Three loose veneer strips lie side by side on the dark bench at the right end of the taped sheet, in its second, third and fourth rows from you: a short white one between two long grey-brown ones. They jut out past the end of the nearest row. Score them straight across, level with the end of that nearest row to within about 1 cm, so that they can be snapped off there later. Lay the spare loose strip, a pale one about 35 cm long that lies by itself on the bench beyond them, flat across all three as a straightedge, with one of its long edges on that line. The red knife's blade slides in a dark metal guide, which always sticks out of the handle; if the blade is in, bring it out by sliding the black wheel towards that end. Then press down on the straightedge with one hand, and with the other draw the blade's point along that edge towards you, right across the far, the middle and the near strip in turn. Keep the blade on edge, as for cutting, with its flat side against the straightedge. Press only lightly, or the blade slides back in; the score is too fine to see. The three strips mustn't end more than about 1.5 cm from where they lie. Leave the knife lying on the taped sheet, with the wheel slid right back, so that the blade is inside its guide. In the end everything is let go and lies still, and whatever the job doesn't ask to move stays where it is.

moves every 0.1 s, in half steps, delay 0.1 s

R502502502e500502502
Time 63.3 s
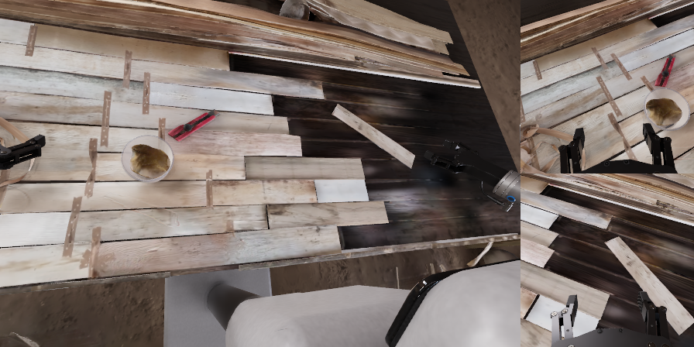C564 R651612321461558571587498550073e665615207 L439614298522558578596501473072e452619186

R504512513e498506510
R508524526498500502500e496510522
R512536539e494514534
R510548550498500502500e493518543
R506560560494500501500e491520553
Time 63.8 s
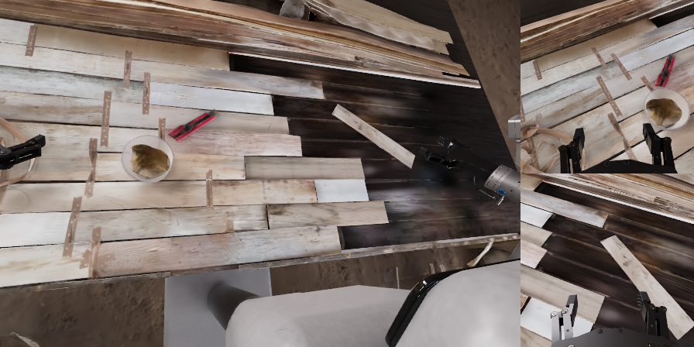C564 R654621330461560570587499549073e664618215 L439614298522558578596501473072e452619186

R499570567492498499500e489518563
R489578573490494496500e488516571
R485586577489492492500e486512579
R477588577488488488500e484506582
R473586576487486483500e483498586
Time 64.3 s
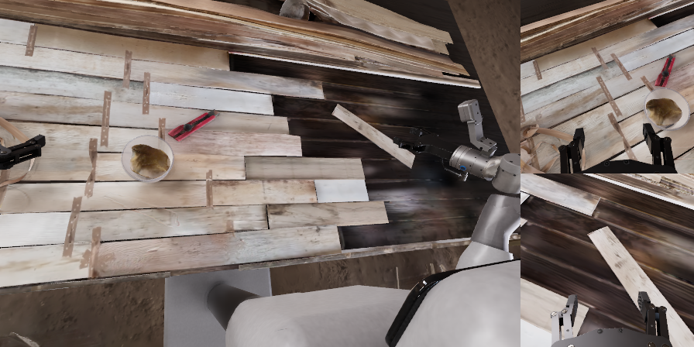C564 R653641346463569563584496554073e661620231 L439614298522558578596501473072e452619186

R471584574486484477500e482492590
R478578569487482471500e483484588
R485568564485480467500e483476586
R500556559486482463500e483468584
R511542553486482461500e484464579
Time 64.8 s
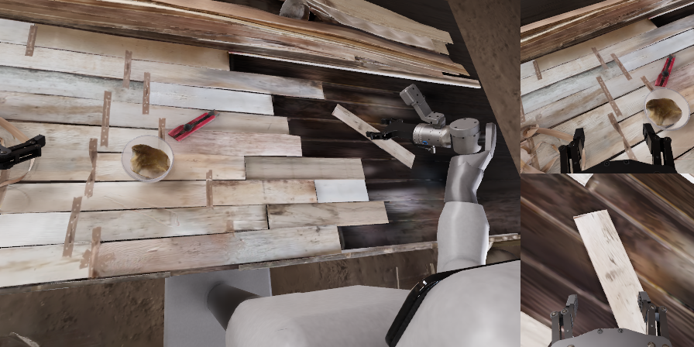C564 R650661363477585547572482567073e657616252 L439614298522558578596501473072e452619186

R527530545487484459500e485460573
R540514539488486461500e487456565
R549502535490486462500e489456555
R554492528490488464500e490458549
R555484524491492468500e491462541
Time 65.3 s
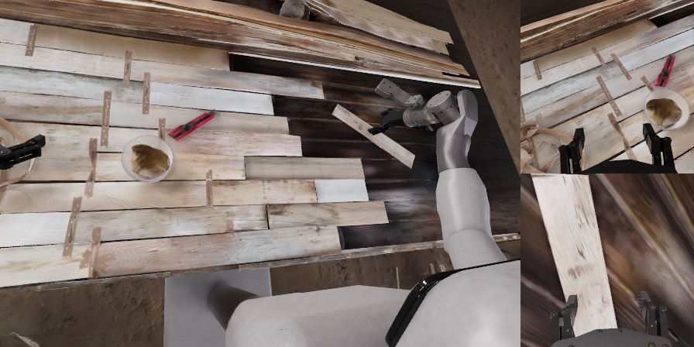C564 R662666371505593536552467578073e654607267 L439614298522558578596501473072e452619186

R548482518494496475500e493468531
R534484512495496481500e494478521
R521488508498498487500e496486513
R506496503e499494506
hold
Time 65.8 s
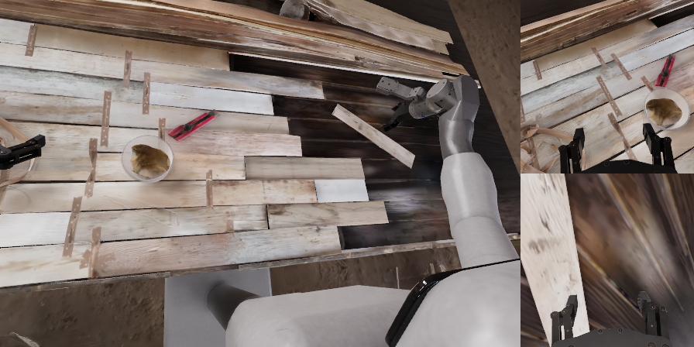C564 R669663374518593533545462581073e653601272 L439614298522558578596501473072e452619186

hold
hold
hold
R500506500500500500487
R500514500500500500487
R500520498498500500478
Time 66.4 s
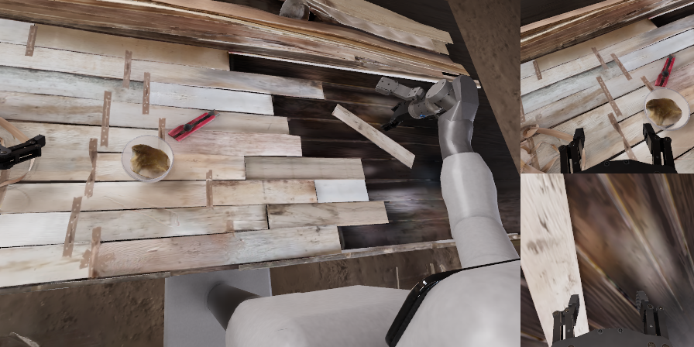C564 R670664374519592534545461580062e653601272 L439614298522558578596501473072e452619186

R496524497498498502485
R496522499500500502478
R496522497500500500485
R496522497498500500478e502498500
R496522497498500502485e502496500
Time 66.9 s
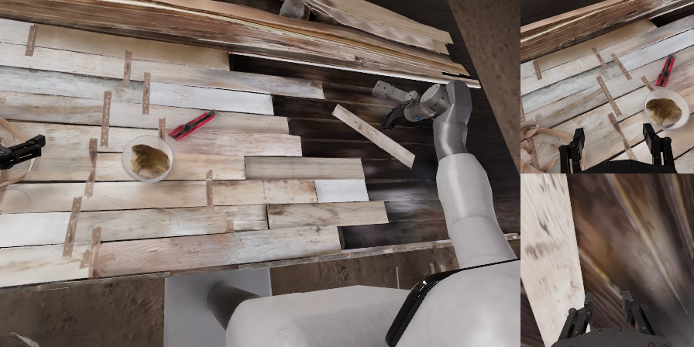C564 R669669374517593533545463581029e652602272 L439614298522558578596501473072e452619186

R505518497500500498479
R503518496500500500486
R499522496498500500485
R498520500500500500493
R496518499
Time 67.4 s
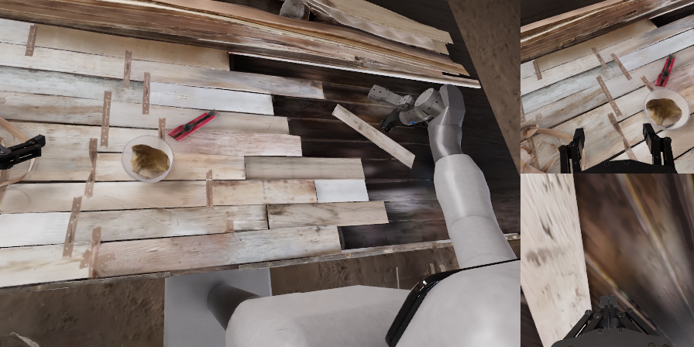C564 R670673374518592534545462581000e651603273 L439614298522558578596501473072e452619186

R498520498
R498518498
R496514497
R492508488
R485506479
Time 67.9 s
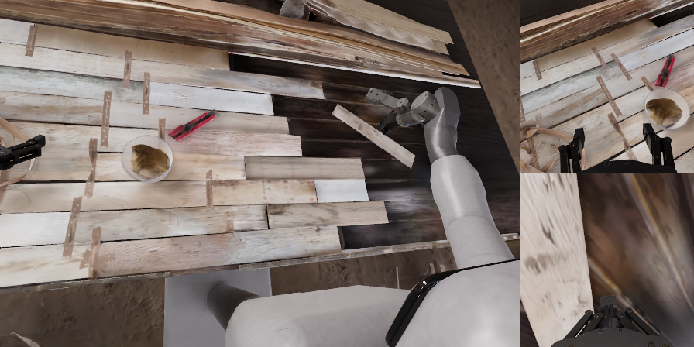C564 R669676373518592534545462581000e652604272 L439614298522558578596501473072e452619186

R486504475
R486504473e526502476
R486504473e526498476
R492502474
R486504473
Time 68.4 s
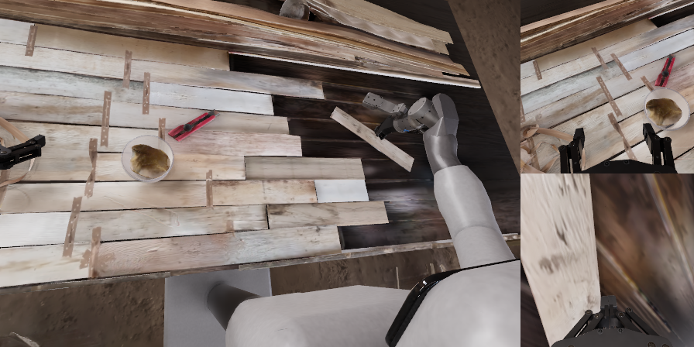C564 R666676368518592534545462581000e657605266 L439614298522558578596501473072e452619186

R486504473
R486504473
R486502473
R494496489
R503488505
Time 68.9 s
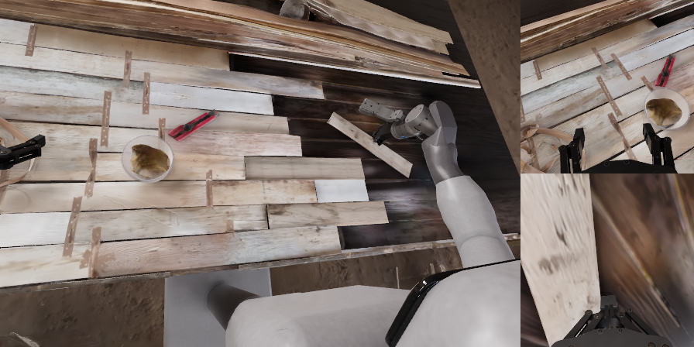C564 R663676362518593533545462581000e660605262 L439614298522558578596501473072e452619186

R505480507
R500478502e513478504
R497478493496500501514e515474505
R499478492494500501508
R492486488489500506520
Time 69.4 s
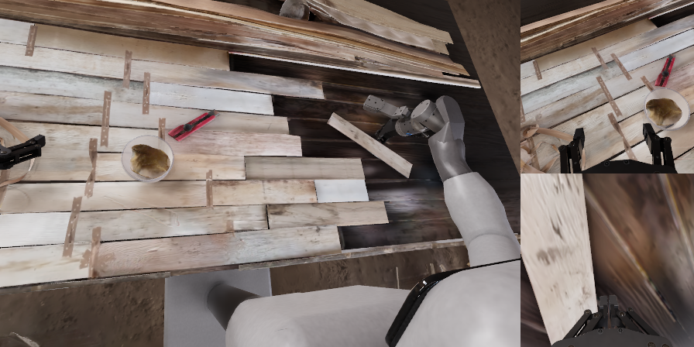C564 R663671362517594531546465582009e662602263 L439614298522558578596501473072e452619186

R490492486486500508514
R493494491488500508510
R491496490488500508519e501476518
R491496490489500506517e501472518
R502492490489500502510
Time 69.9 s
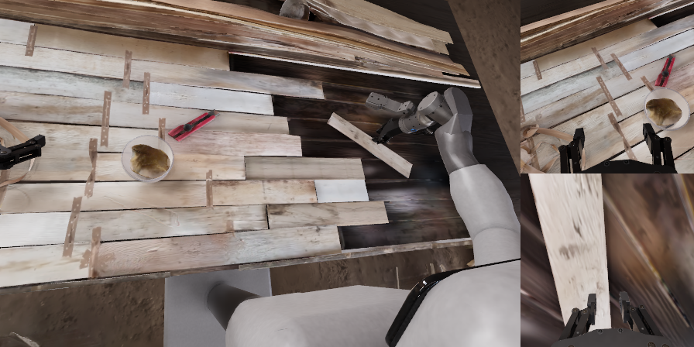C564 R660670358510598519548479585037e661598266 L439614298522558578596501473072e452619186

R497496491491500505500
R497498493491500505518
R493498493491500505518
R493496495493500505511e500476514
R493498495493500505500e502472514
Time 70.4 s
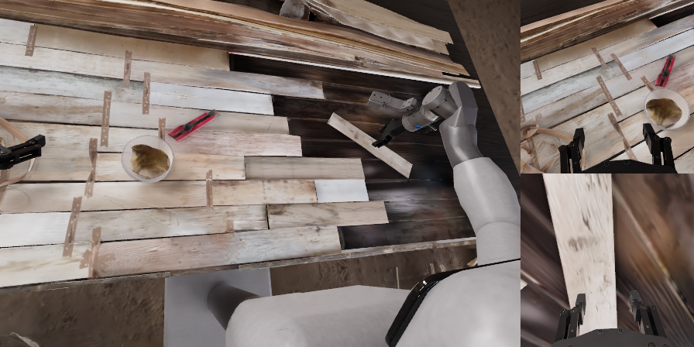C564 R658669356505599512548487587055e661595269 L439614298522558578596501473072e452619186

R507494495492500501500
R503496494494500501500
R495498495493500503517
R493500493493500505517
R495498495493500505511e498478514
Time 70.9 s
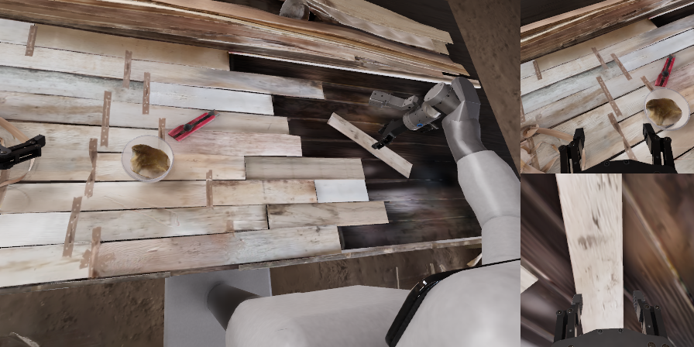C564 R659669354503600506549493587070e660591272 L439614298522558578596501473072e452619186

R495498493493500505500e498474514
R505494495494498501500
R501496494494500501500
R496498497
R496498501
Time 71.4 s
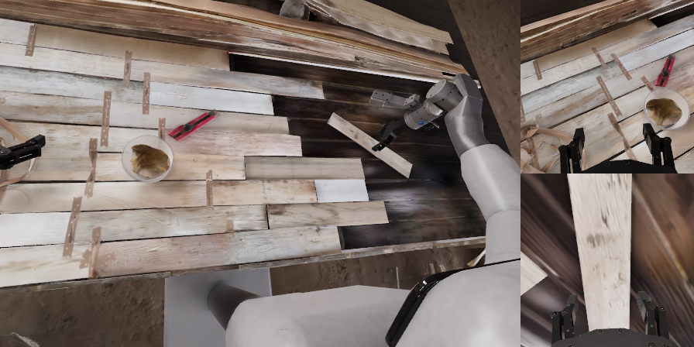C564 R658668353500600501549499587072e659588274 L439614298522558578596501473072e452619186

hold
hold
hold
hold
hold
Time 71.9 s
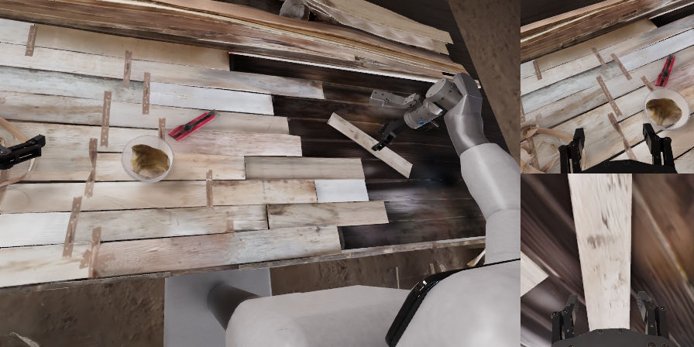C564 R658668353500600500549500587072e659588274 L439614298522558578596501473072e452619186

hold
R500510500
R500520500
R500526498500498500500
R500524498
R500514498e499490506
R500514500e499486506
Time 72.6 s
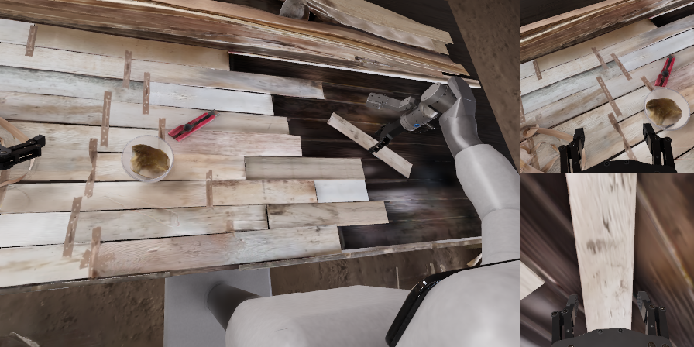C564 R657673353499600500548500588072e657589275 L439614298522558578596501473072e452619186

R512512500
R508510499
R500508500
R500512500
R500510500500498500490
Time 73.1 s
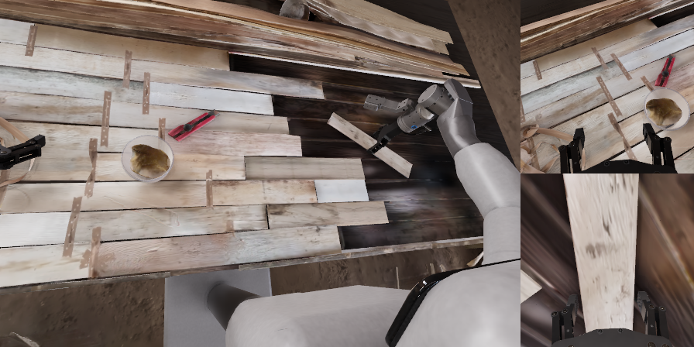C564 R658675353500600500548500588072e657588276 L439614298522558578596501473072e452619186

R500506498500500500490e499492504
R502502498500500500493e500492502
R506500499
hold
hold
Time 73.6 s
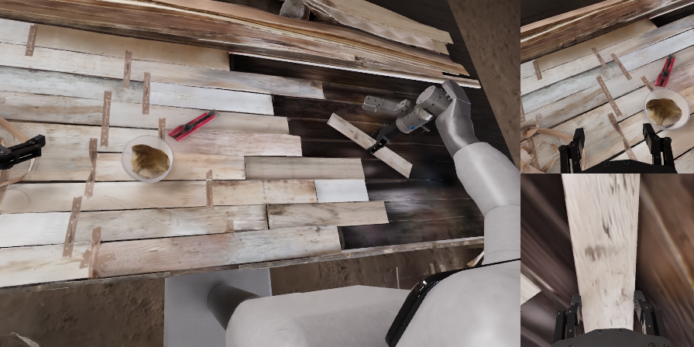C564 R658675353500600501548500588062e657587276 L439614298522558578596501473072e452619186

hold
R500502498500500500488
R502500498500500500489
R500500498500500500490
R500500498500500500490
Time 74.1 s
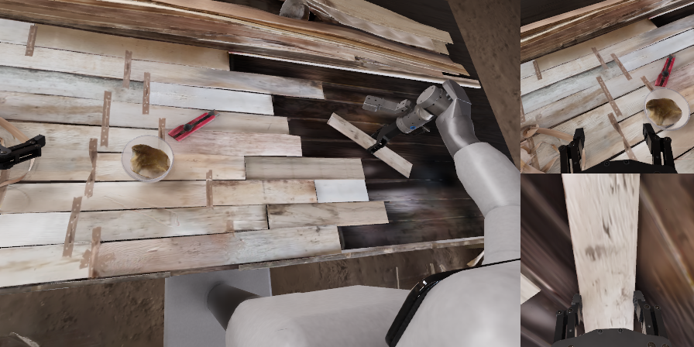C564 R658675353500600500548500588061e657587276 L439614298522558578596501473072e452619186

R500500500500500500490
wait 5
R502492500
R502484500
R500478502
R497476504
R500476502
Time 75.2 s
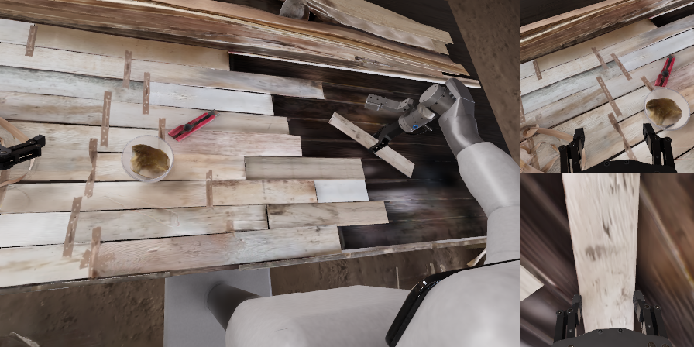C564 R658673353500600500548500588061e658585276 L439614298522558578596501473072e452619186

R500474502e506474501
R500484502e503476505
R505490505
R502496502
R498496502
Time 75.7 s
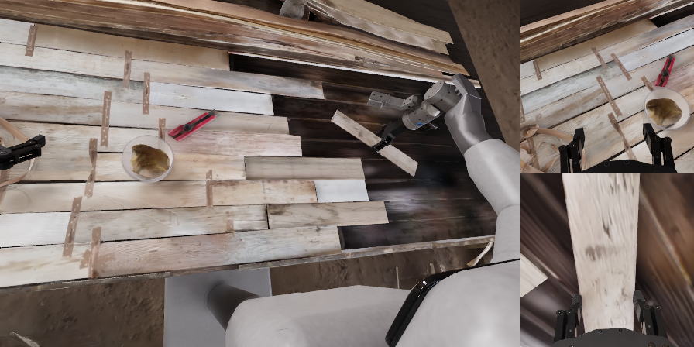C564 R658670352500600500548500588061e659582276 L439614298522558578596501473072e452619186

R498496502
R500496502
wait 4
R499498504500496498490e498498502
R496492511503484494490e500492502
R490482521508466489490e504486501
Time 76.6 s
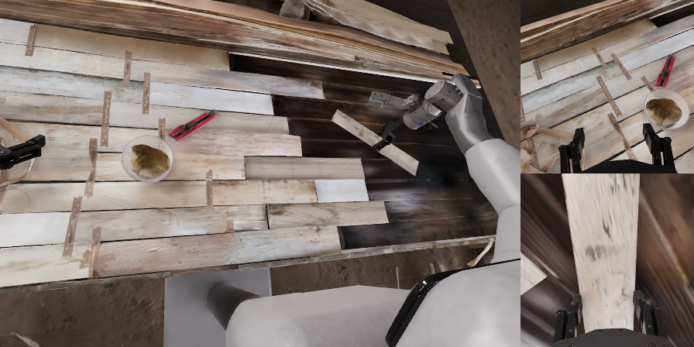C564 R658669354502600501544498590061e660581275 L439614298522558578596501473072e452619186

R483474528513450486490e509478497
R477468528513438484490e511470496
R467464525512428480490e511466496
R452466518511420482490e514464492
R438472504509414483490e516460489
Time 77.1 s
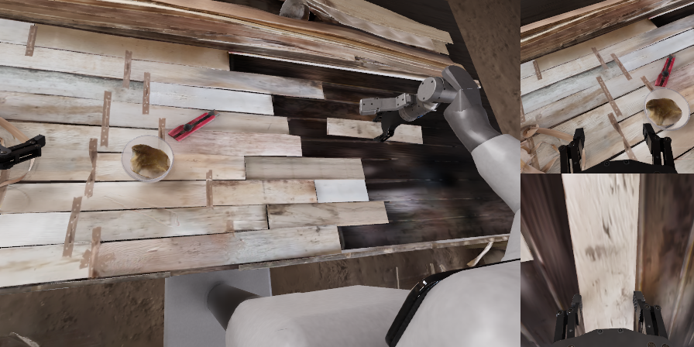C564 R650661360511598517483485597061e662574274 L439614298522558578596501473072e452619186

R430478482503410484490e517460487
R422488458496408485490e515460484
R422498436494408489490e517462483
R428506411487412492490e518464479
R437512392483420493490e516468478
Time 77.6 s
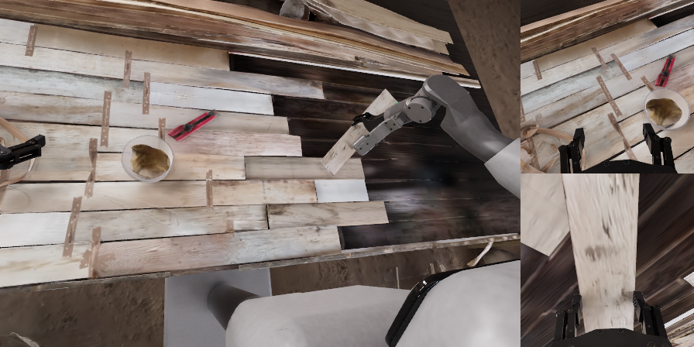C564 R631659347505598521415493552061e666565270 L439614298522558578596501473072e452619186

R447514383481426495490e514472480
R460514379476434496490e513476482
R473510388478444498490e511480484
R482506404482456499490e509484483
R491504425486468498490e506488489
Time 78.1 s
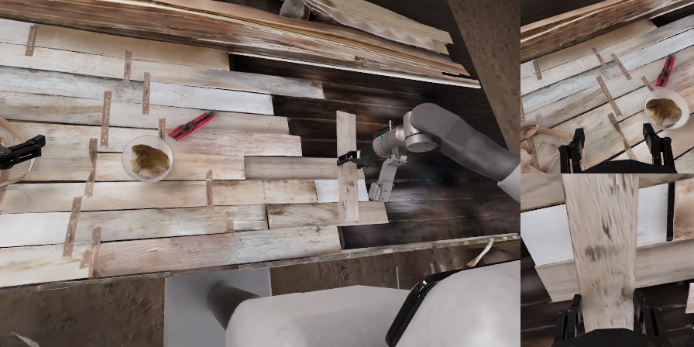C564 R622662318500600504400500498061e669559266 L439614298522558578596501473072e452619186

R495502457492482499490e503494494
R499500484496494499490e500498498
hold
hold
hold
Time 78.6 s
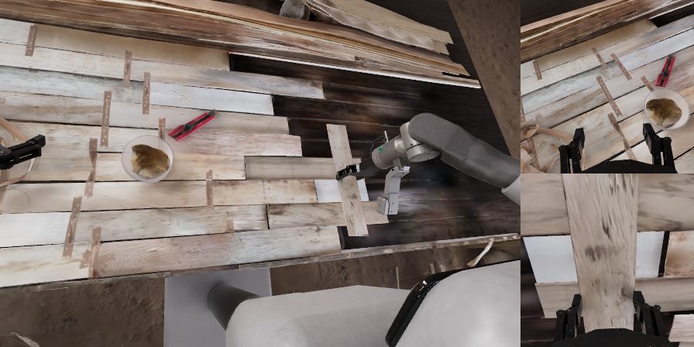C564 R621663313500600500400500490061e670558265 L439614298522558578596501473072e452619186

hold
R502510500
R502520498
R501524496
R501526496e504524499
R501516496e507524497
R501516494
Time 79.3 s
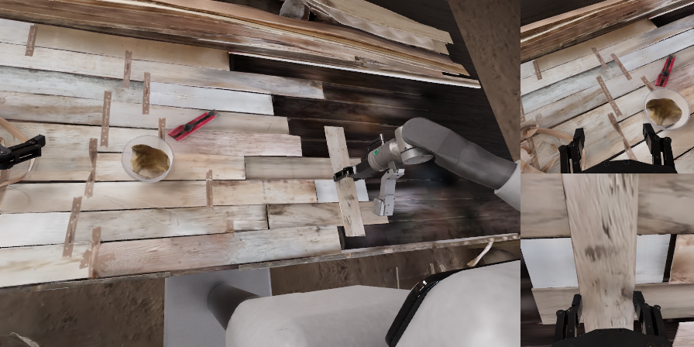C564 R622667312500600500401500490061e670561265 L439614298522558578596501473072e452619186

R503518496
R503516496
R502516498
R500516498
R501516496
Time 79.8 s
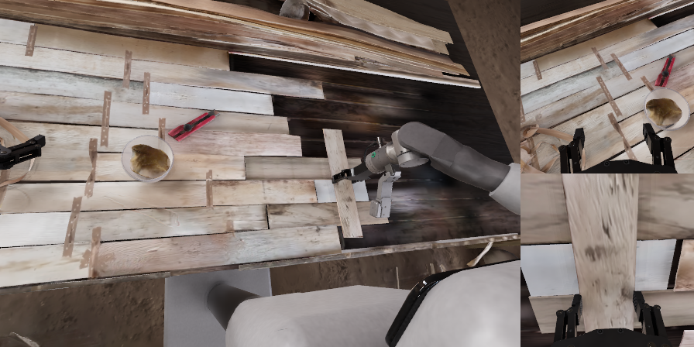C564 R622671312500600500400500490061e670563266 L439614298522558578596501473072e452619186

R501512496
R502512498
R500512498
R500512498
R500510498
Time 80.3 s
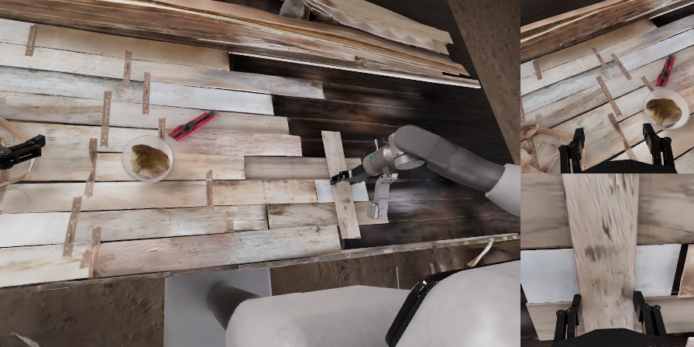C564 R622673312500600500400500490061e669564266 L439614298522558578596501473072e452619186

R500510498
R500508498
R500506498
hold
R500502500500500500514
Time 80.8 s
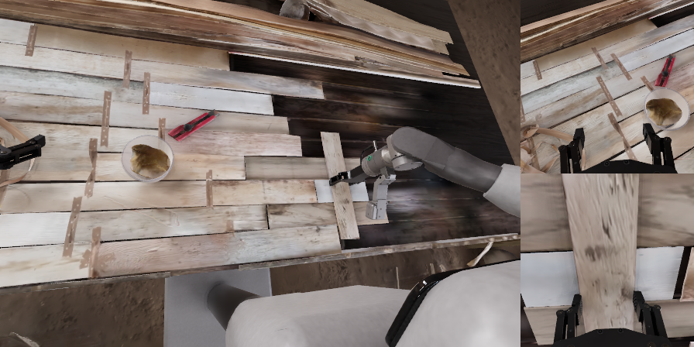C564 R622674312500600500400500490061e669564267 L439614298522558578596501473072e452619186

R500502500500500500510
R500502500500500500507e503508496
Re503508496
hold
hold
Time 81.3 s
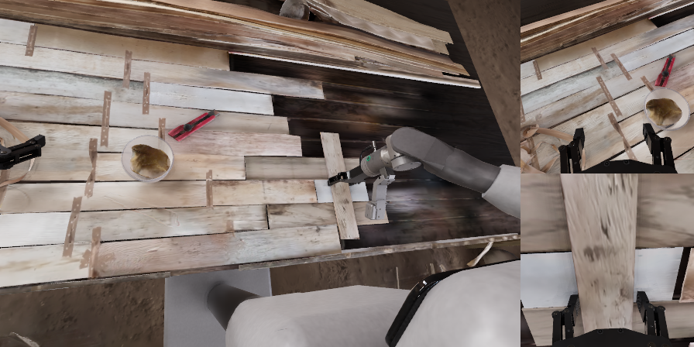C564 R622675312500600500400500490070e669565266 L439614298522558578596501473072e452619186

R502492500
R502486500
R498482502
R496480501
R496488501
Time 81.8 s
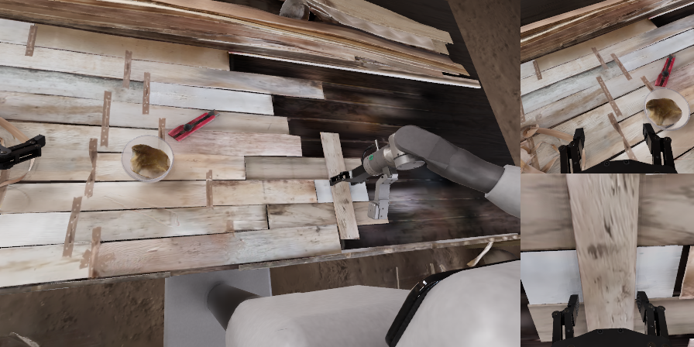C564 R623672311501600500400501490070e670564266 L439614298522558578596501473072e452619186

R496494501
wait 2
L502502502e500502502
L507510509498502498500e501504508
L513522518497504493500e501510516
L522532528496504489500e504514525
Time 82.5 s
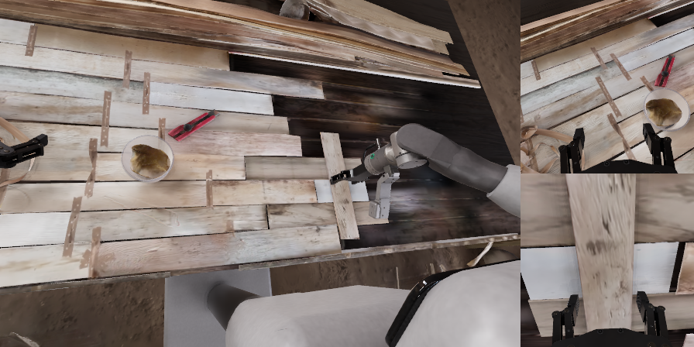C564 R622671312500600500400500490070e670564265 L440616299523559578596499472072e452620188

L532542536496506489500e504518533
L543548546494510489500e505520541
L554554554492512486500e505520554
L567556558490516488500e506520560
L577558562490518490500e507518566
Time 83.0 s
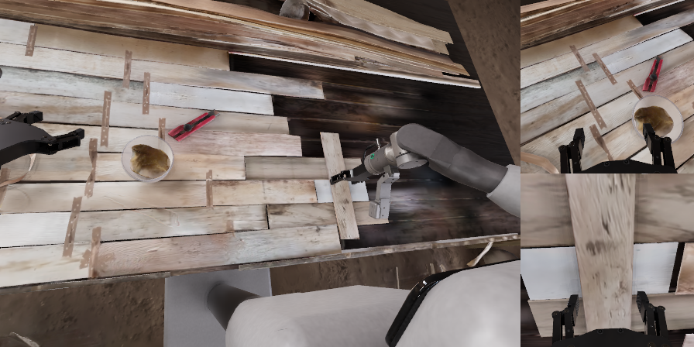C564 R622671312500600500400500490070e670564265 L451629311536561571593488464072e453624199

L588556564489520492500e506516570
L597558563487522496500e508510574
L603554562486524498500e507506578
L606550557487526502500e508500581
L605548552486526508500e508496581
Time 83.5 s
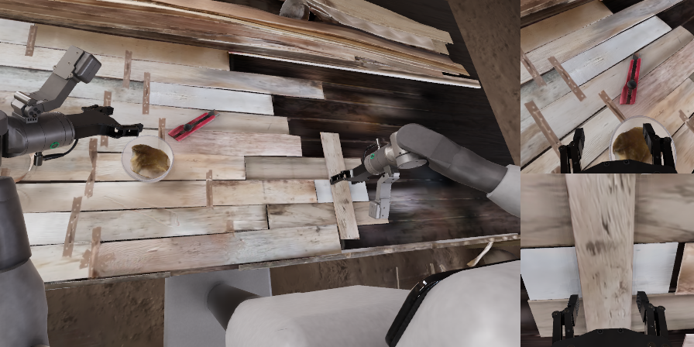C564 R622671312500600500400500490070e670564265 L475644326549568555584481449072e455626217

L600544546488526512500e508488581
L591540540489526516500e507484576
L579540534488526520500e508480574
L568536528490524523500e508476570
L552530525492520523500e508474562
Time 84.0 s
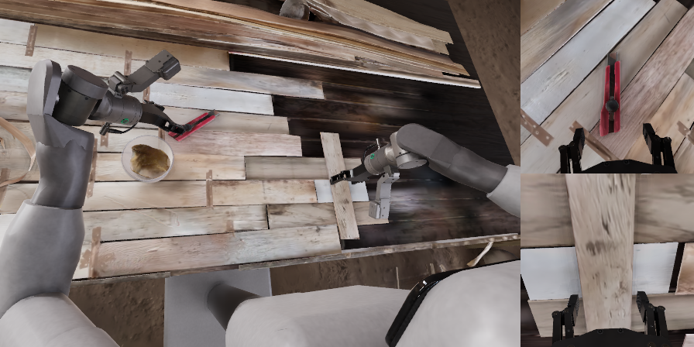C564 R622671312500600500400500490070e670564265 L496656336547580536573487433072e457623236

L539526521494518523500e507474554
L527522519496516524500e506474548
L520518516496512522500e505476539
L512514512497510518500e505480531
L505510509498506512500e502484523
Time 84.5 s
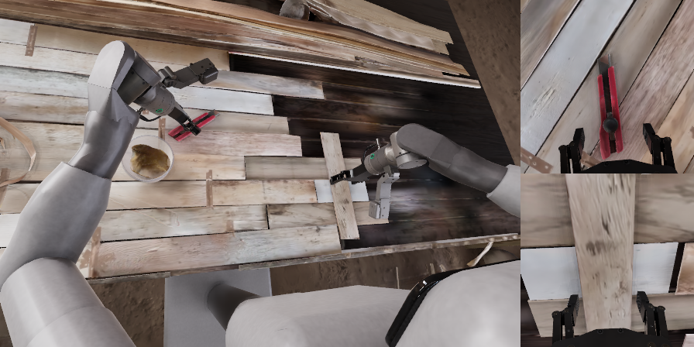C564 R622671312500600500400500490070e670564265 L503661340534590528566498425072e458617247

L503506507499504508500e502490513
Le501496506
hold
hold
hold
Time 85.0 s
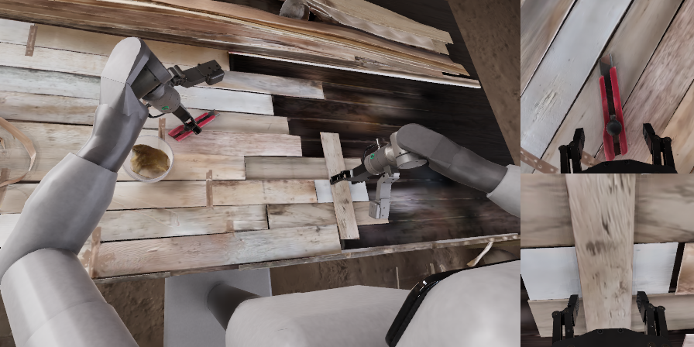C564 R622671312500600500400500490070e671564264 L503662341532591527564500424072e458615250

hold
R501500496498500512486 L500504498500500500486
R501500494498500522485 L500510498500500500486
R509500495498502522477 L502514498500500500477
R507500495499502520485 L502512500500498498484e488492498
R505500495499502520479 L500512502500498498476e486488498
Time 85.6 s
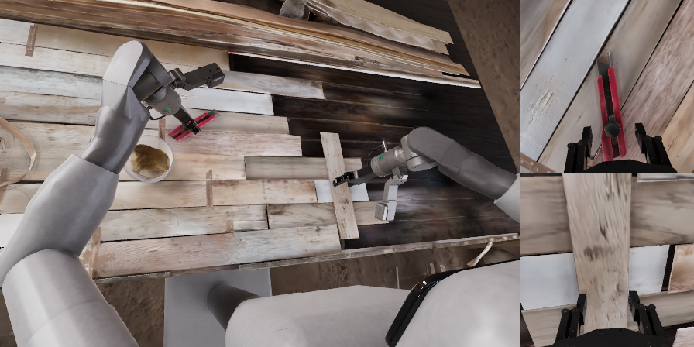C564 R622671310484599498402484489044e674566259 L505664341534590526564499424046e458616249

R505500495497500520486 L490512500501498504484
R507500497497502518480 L496512499502500502477
R507500497499502518486 L498514498500500500484
R505502495499502516487 L500512500500500500481
R507504497498502514493 L500512502500498500488e494494501
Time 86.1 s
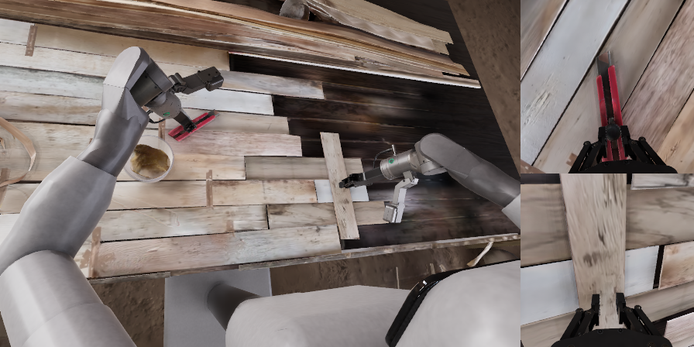C564 R622671308467595497406467490017e677567254 L503667340532591527565500424011e457615249

R505502497498500514494 L500516502500498500489e494494499
R507502497498502512500 L492520501
R505504497498502510500 L493518495
R504504499500500510500 L491518490
R505504497500500510500 L500512500
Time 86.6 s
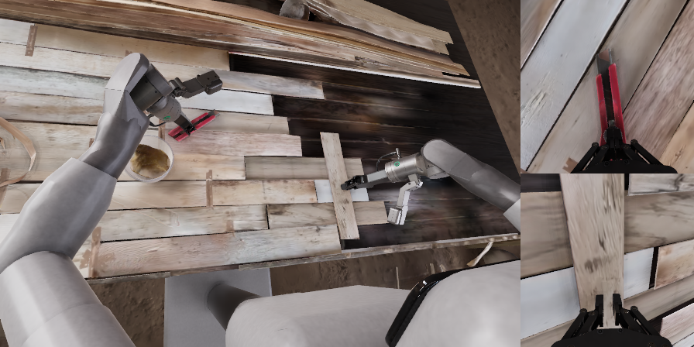C564 R622671307457590495410457490011e678568251 L503670341532591528565500424000e457615249

R507504497498502510500 L509510510
R504504499499502508500 L514510515
R504504499499502508500 L514510513
R504504499499500508495 L514510513
R506506499499500506495 L516510513
